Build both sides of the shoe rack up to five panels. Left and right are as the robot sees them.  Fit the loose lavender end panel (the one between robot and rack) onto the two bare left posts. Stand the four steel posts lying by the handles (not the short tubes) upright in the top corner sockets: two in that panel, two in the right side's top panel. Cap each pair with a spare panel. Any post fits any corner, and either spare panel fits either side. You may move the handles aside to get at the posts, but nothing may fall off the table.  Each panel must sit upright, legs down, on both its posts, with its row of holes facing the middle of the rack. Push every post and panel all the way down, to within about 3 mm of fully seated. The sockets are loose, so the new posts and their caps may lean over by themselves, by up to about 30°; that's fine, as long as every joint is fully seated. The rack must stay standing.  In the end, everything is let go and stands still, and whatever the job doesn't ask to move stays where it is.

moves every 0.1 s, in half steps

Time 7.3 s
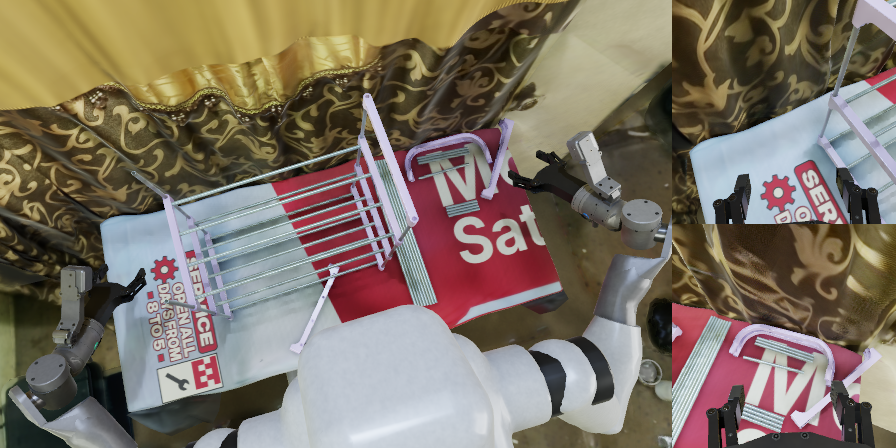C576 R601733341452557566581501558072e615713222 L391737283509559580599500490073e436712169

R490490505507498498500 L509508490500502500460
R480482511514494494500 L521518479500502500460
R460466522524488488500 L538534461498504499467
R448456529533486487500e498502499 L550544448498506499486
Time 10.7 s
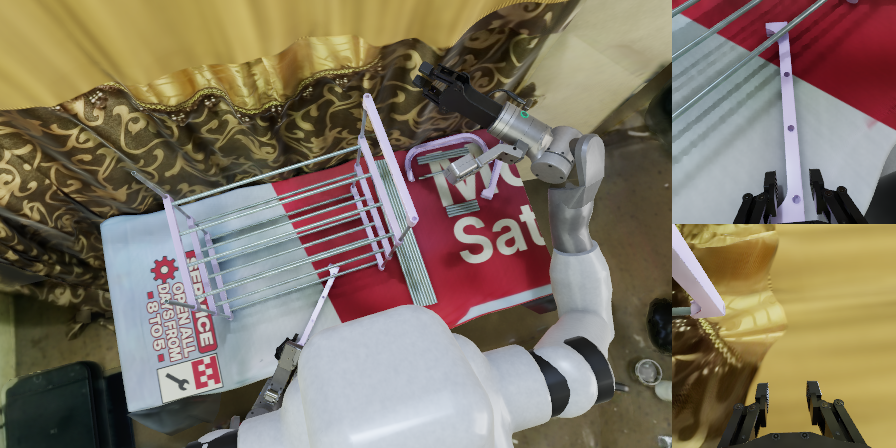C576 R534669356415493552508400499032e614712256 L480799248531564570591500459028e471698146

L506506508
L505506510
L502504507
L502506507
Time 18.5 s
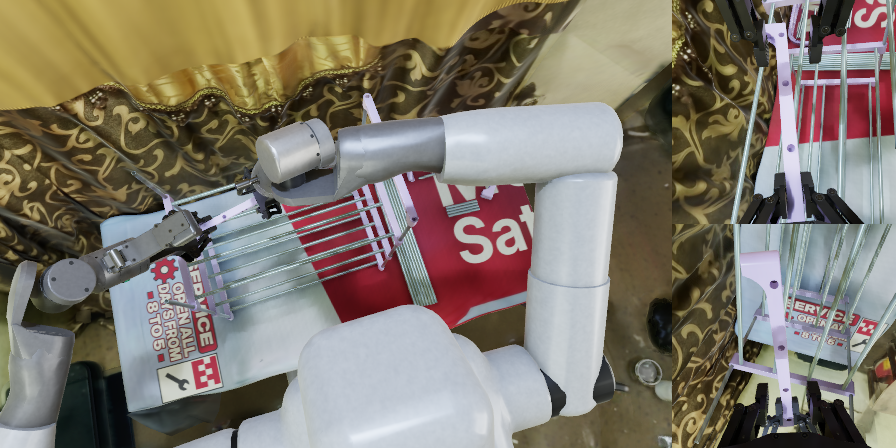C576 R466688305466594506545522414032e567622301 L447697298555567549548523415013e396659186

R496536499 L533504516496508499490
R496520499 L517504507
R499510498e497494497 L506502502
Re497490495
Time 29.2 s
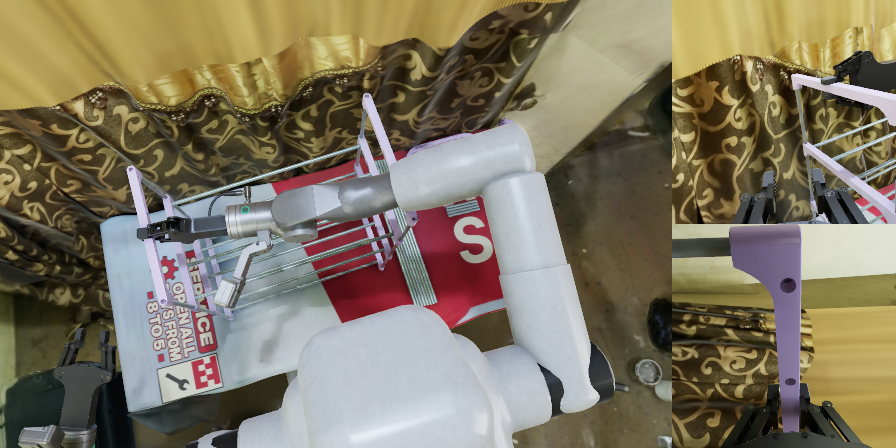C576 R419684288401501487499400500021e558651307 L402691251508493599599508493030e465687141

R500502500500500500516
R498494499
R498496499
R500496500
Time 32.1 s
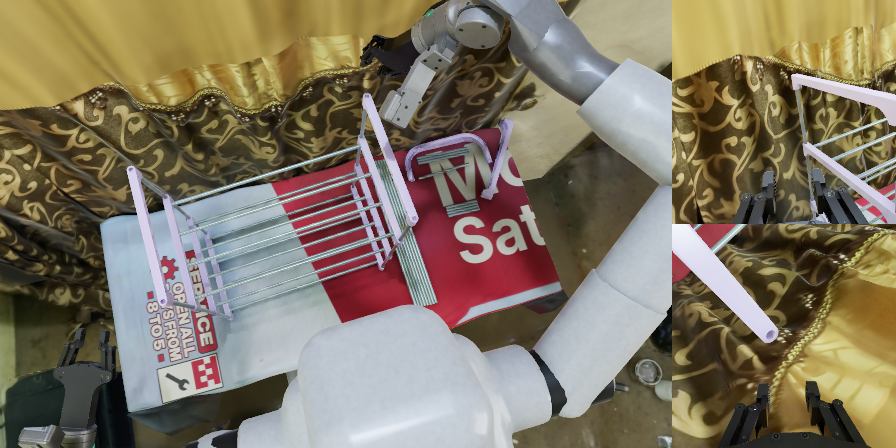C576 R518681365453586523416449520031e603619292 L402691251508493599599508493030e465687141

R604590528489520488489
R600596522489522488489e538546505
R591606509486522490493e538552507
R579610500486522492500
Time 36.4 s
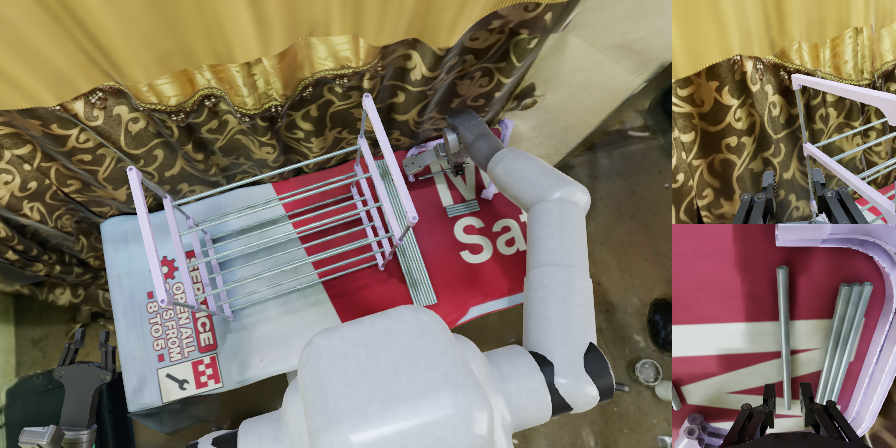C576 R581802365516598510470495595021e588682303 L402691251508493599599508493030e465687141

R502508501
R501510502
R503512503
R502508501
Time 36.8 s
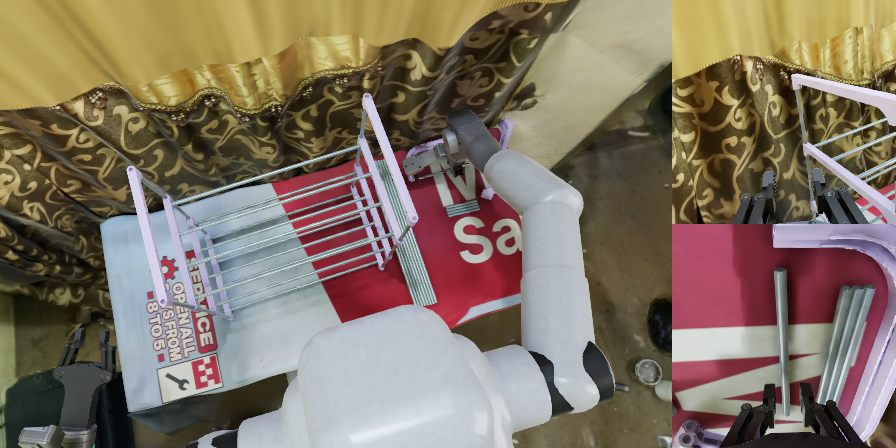C576 R581804366515598510470495595021e587684302 L402691251508493599599508493030e465687141

R502508499
R502508501
R502512501
R502508501
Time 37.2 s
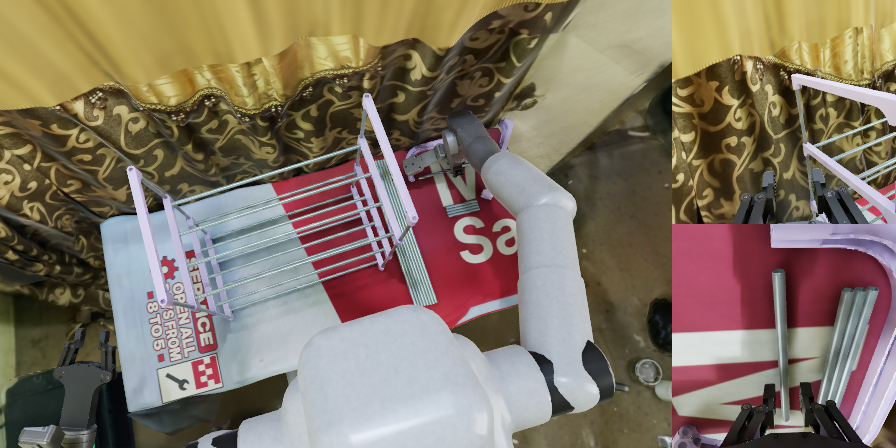C576 R582805366515598510470495595021e585686302 L402691251508493599599508493030e465687141

R503506497
R502506499
R501508498
R501510498
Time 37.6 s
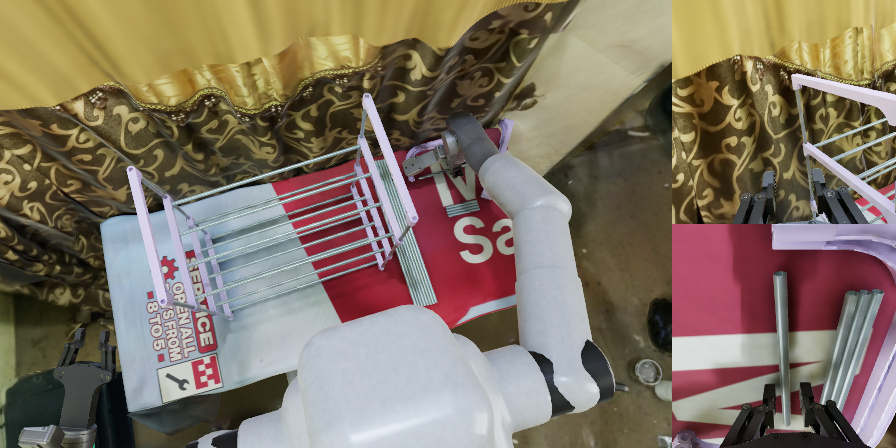C576 R582807366515598510470494595020e584687301 L402691251508493599599508493030e465687141

R501510498
R500500500
R500500500
hold
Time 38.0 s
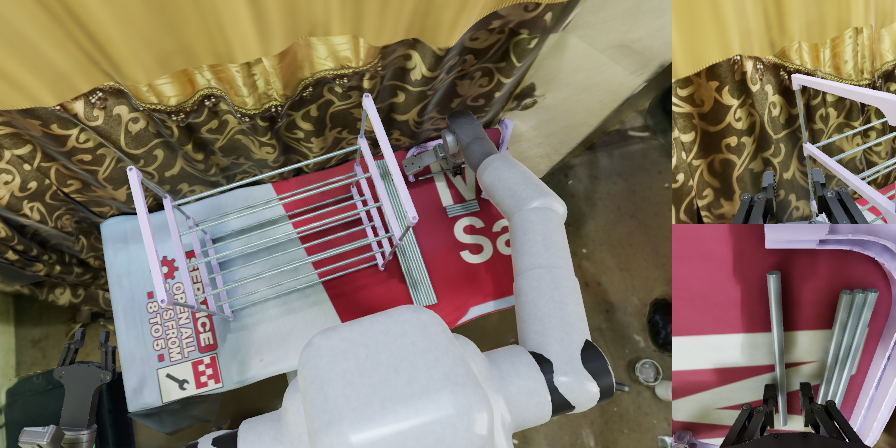C576 R582807367515598510470494595020e582688301 L402691251508493599599508493030e465687141

hold
hold
hold
R502504494500500500489
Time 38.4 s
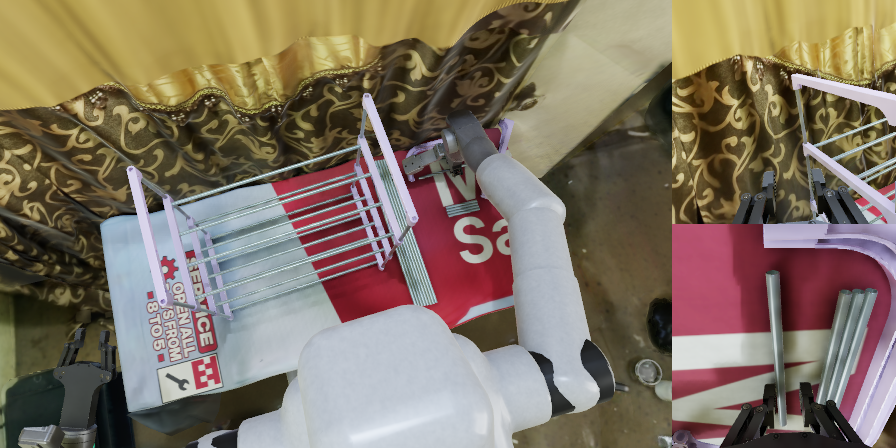C576 R582807367515598510470495595018e582688301 L402691251508493599599508493030e465687141

R503506490502500501489
R503506490502500501493
R500502494500500500490
R501502496500498500491
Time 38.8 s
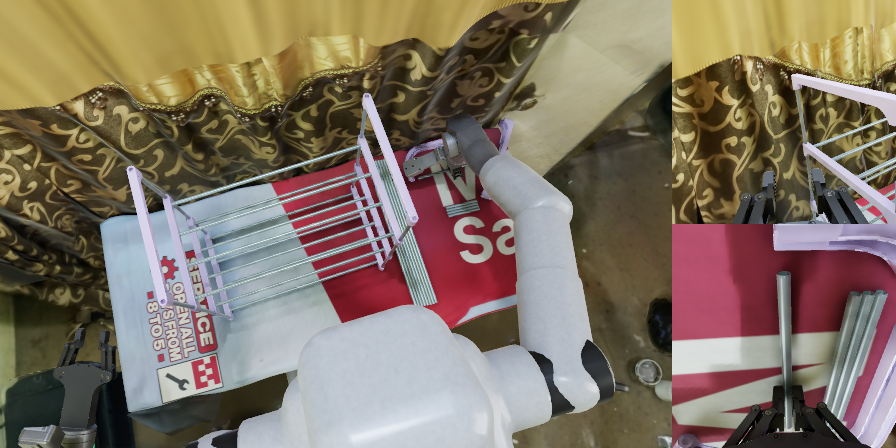C576 R582807366515598511471494595006e584687301 L402691251508493599599508493030e465687141

R501502498500498500494
R501502498500500500494
R502502499500500500494
R502502499
R501500498
R501500498
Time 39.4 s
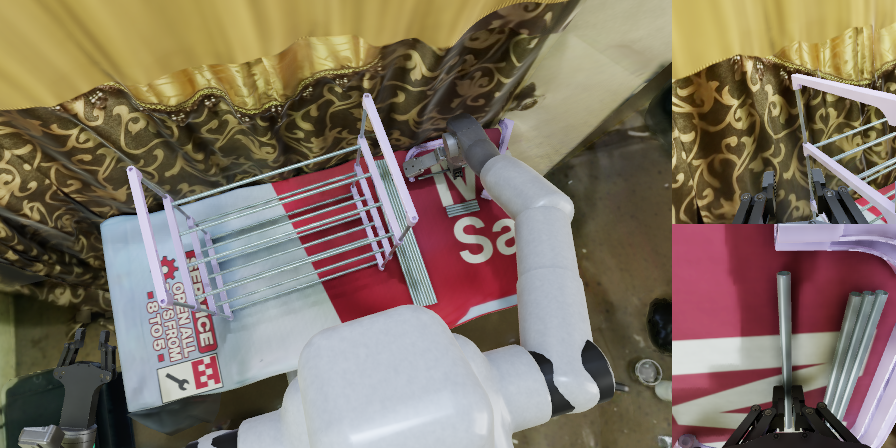C576 R582807365515598511471493595006e585687301 L402691251508493599599508493030e465687141

R501502498
R502502501
hold
hold
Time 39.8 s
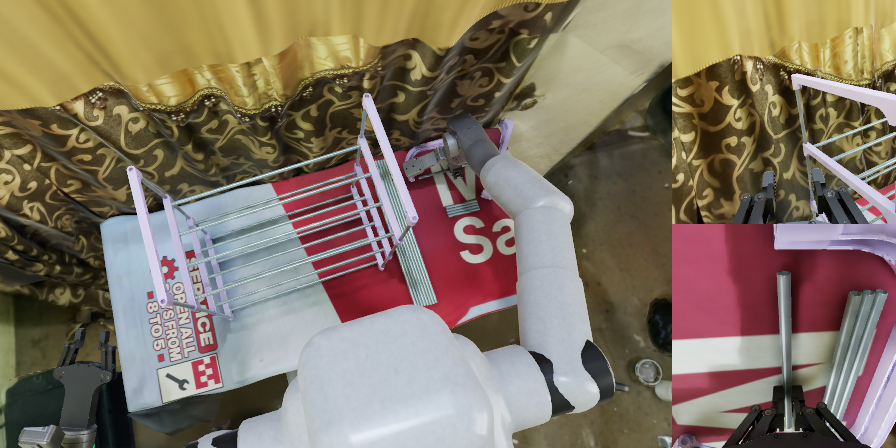C576 R582807366515598511471493595006e585687301 L402691251508493599599508493030e465687141

hold
R501488498
R501476498
R498442506
R497416512501500502494
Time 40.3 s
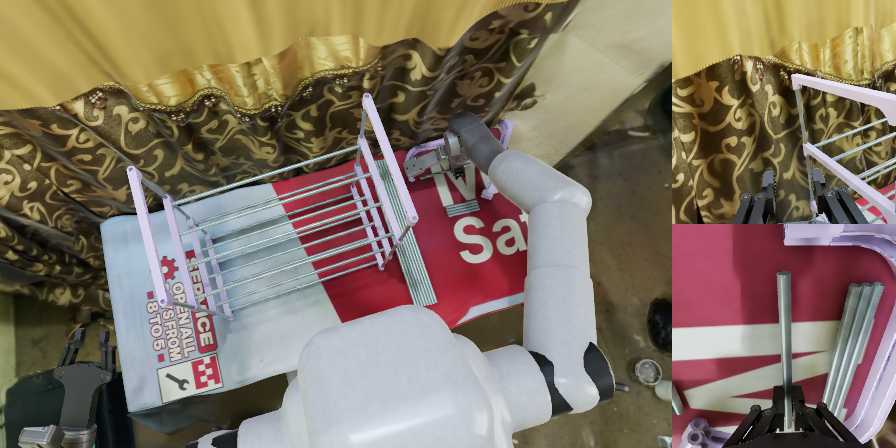C576 R582801364515598510471494595006e591680302 L402691251508493599599508493030e465687141

R481386515504500514494
R470370516507500521494
R459360521509500527494
R450360523510500532494
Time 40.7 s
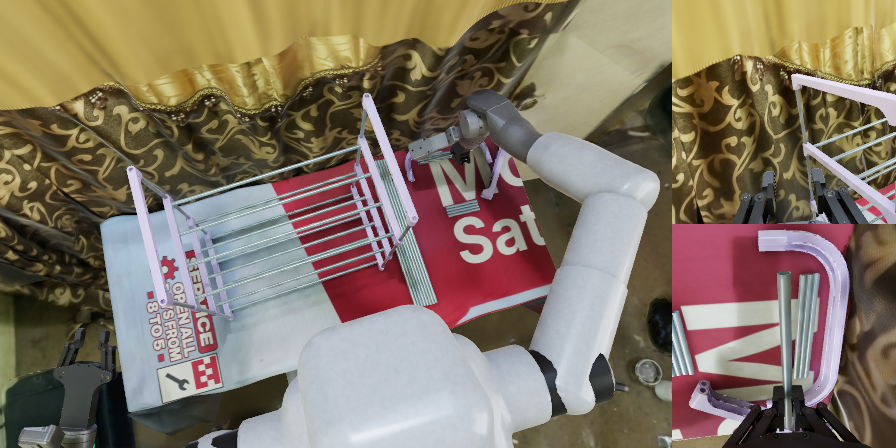C576 R576777366500599513472487595006e606663301 L402691251508493599599508493030e465687141

R446362522509500536494
R442362521510500538494
R440364520510504538494
R438366520510506538494
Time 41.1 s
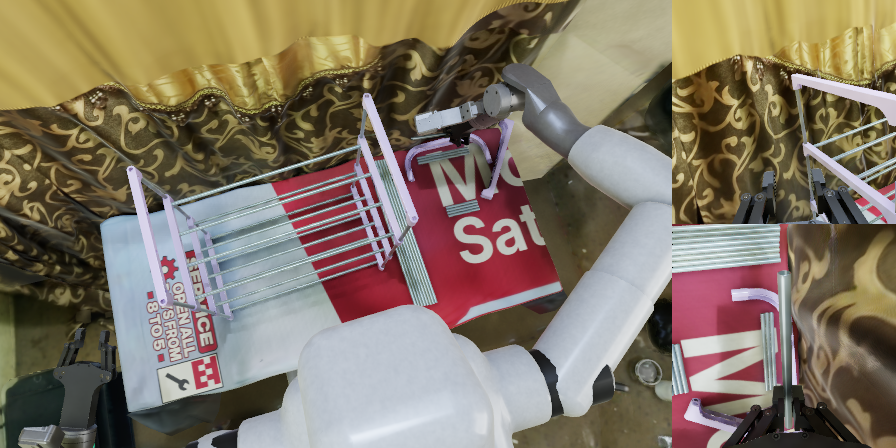C576 R564751368475595519479476595006e618653294 L402691251508493599599508493030e465687141

R435368517508506538494
R434368514506508537494
R430370513507510535494
R428372511507512535494
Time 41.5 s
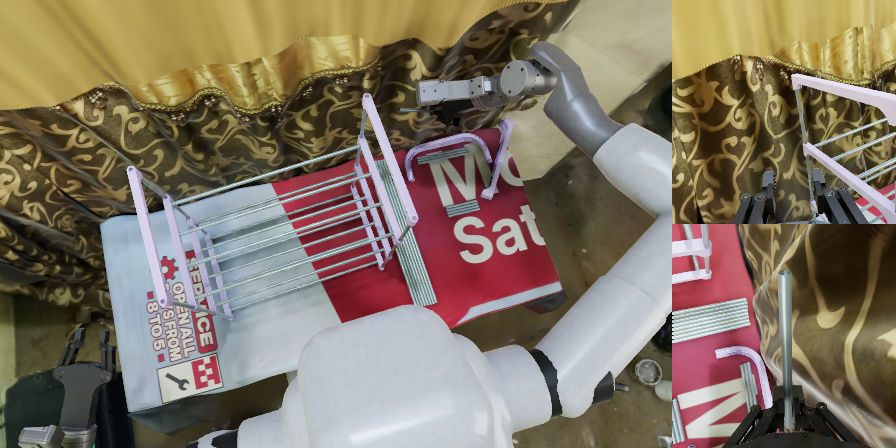C576 R550727370453585524492469595006e623650289 L402691251508493599599508493030e465687141

R427374508505514535494
R427376508503514532494
R422376505503514532494
R418378502501516532494
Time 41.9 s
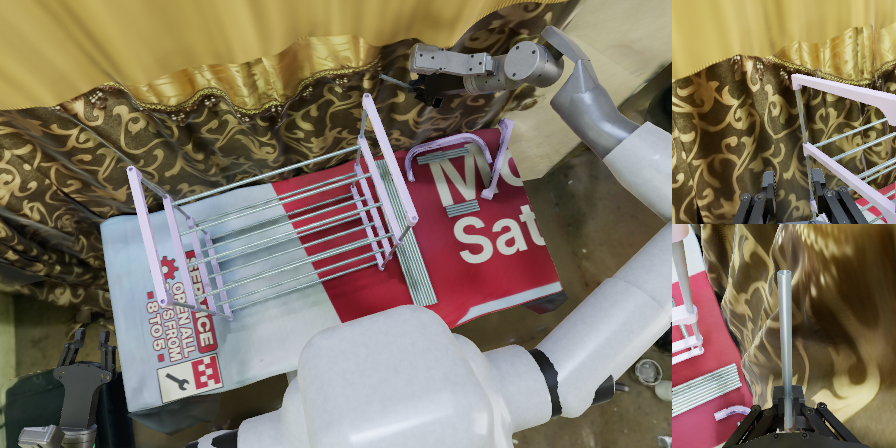C576 R535703370437572530510469595006e625648288 L402691251508493599599508493030e465687141

R414384494499514531494
R410390489499510531494
R402398480498506529494
R398406473496504528494
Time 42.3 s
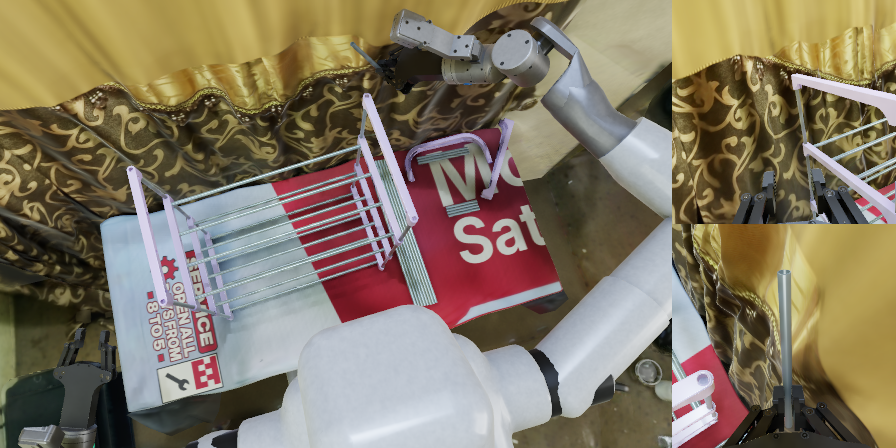C576 R516683367426558534524476594006e623646289 L402691251508493599599508493030e465687141

R390418462495500526494
R387432457493496523494
R382448447493490519494
R381458443491488516494
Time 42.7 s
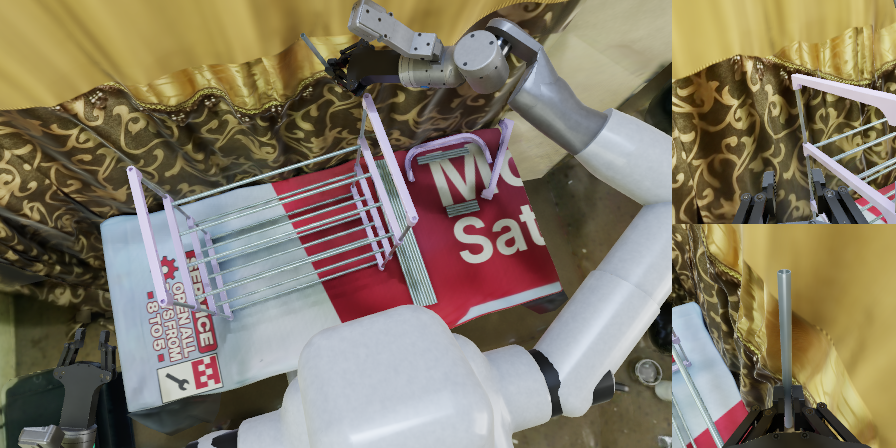C576 R496672359418548529525484596006e617646294 L402691251508493599599508493030e465687141

R382466439491486516494
R382470439493488517494
R382472441493490517494
R379474436494490515494
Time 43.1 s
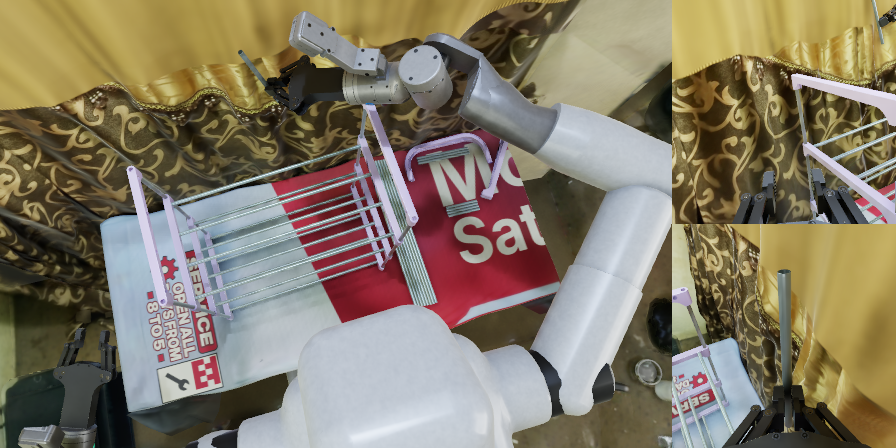C576 R469666345410539518517494598006e603647302 L402691251508493599599508493030e465687141

R378474438496494515494
R380476439498496516494
R380478439498496514494
R378480438498498514494
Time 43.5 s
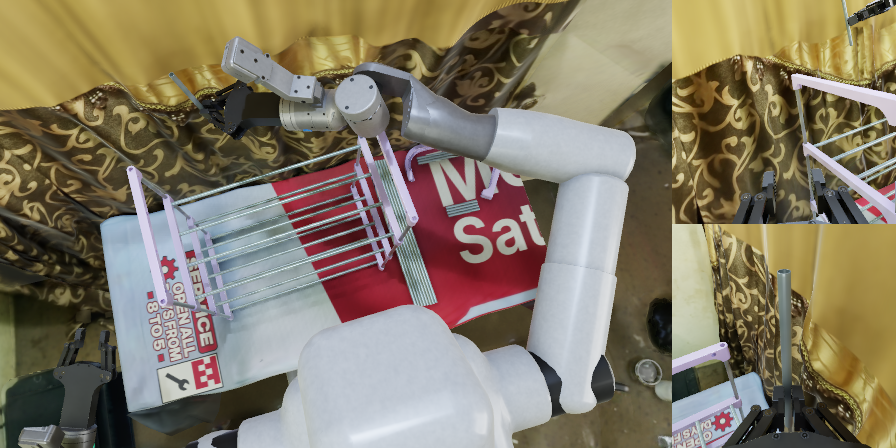C576 R445662333406530516515497599006e586649308 L402691251508493599599508493030e465687141

R380482439498500514494
R383486437498500514494
R395492447498500514494
R406500452499500512494
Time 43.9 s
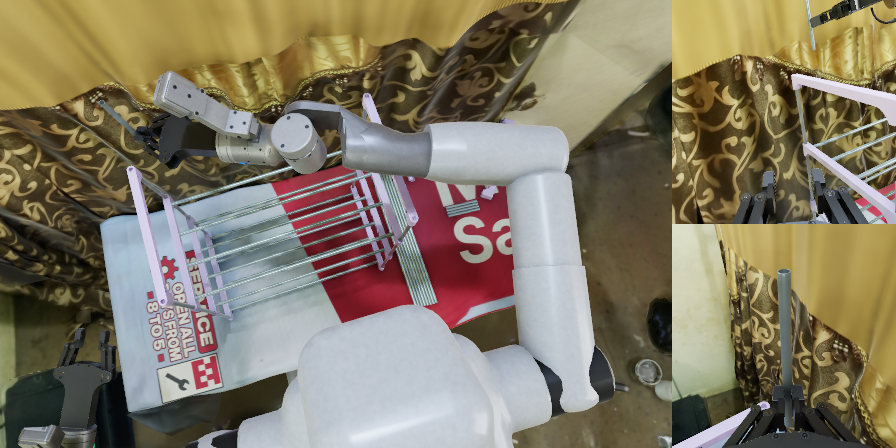C576 R422660321404521515516500599006e568652309 L402691251508493599599508493030e465687141

R428514467500500508494
R442524471500500506494
R466528488
R483528493
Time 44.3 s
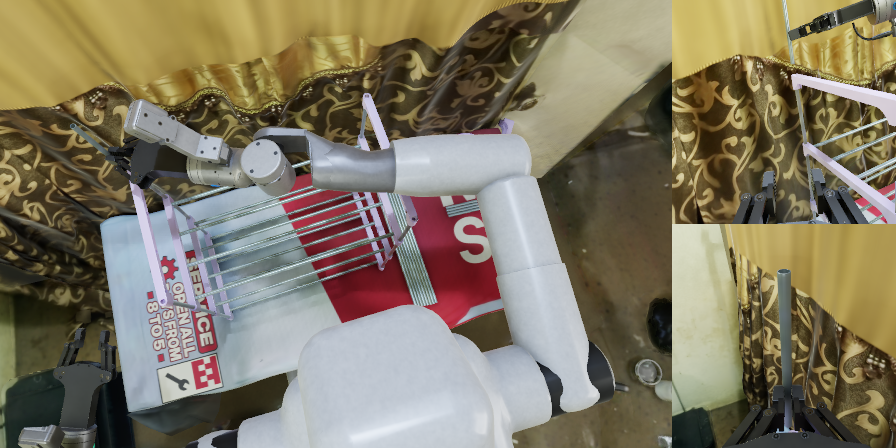C576 R412664316403518515515501599006e558656308 L402691251508493599599508493030e465687141

R495514505
R499506504
R499498504
R499498504
R499496504
R499496504
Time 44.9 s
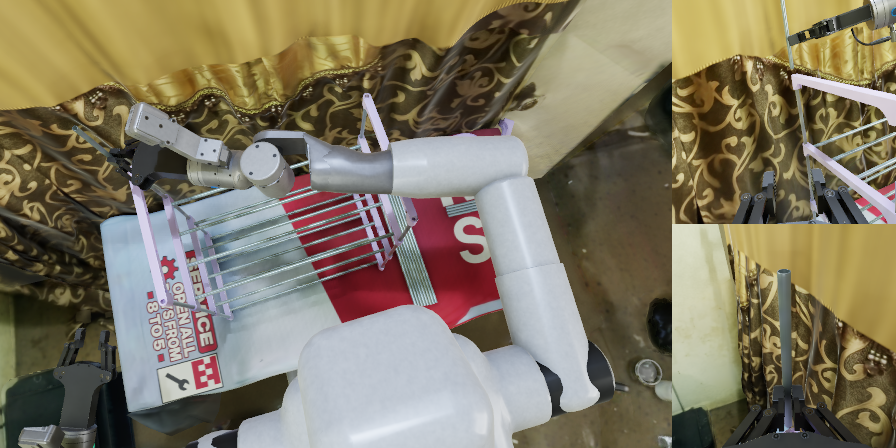C576 R412666316403518515516501599006e557657307 L402691251508493599599508493030e465687141

hold
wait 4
R502504501e502504501
R505512504e506506502
R507516504e508508502
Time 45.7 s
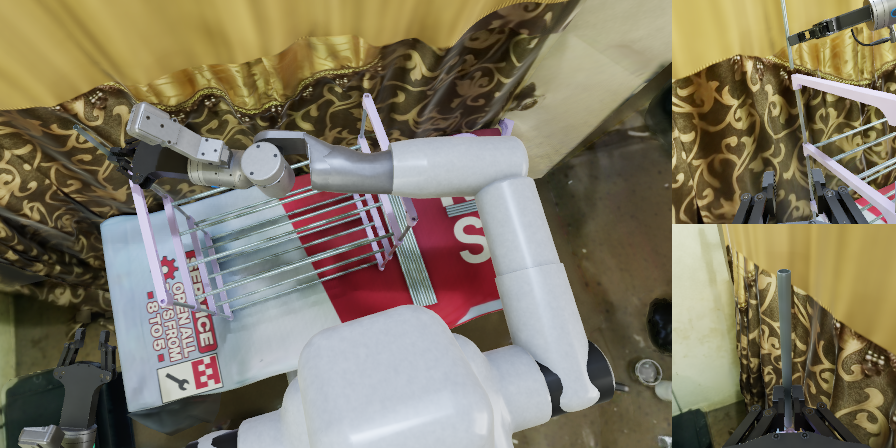C576 R412666317403517516516500599006e558657307 L402691251508493599599508493030e465687141

R505514504e506504502
R502508499
R502504499
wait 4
R500504500
R500506500
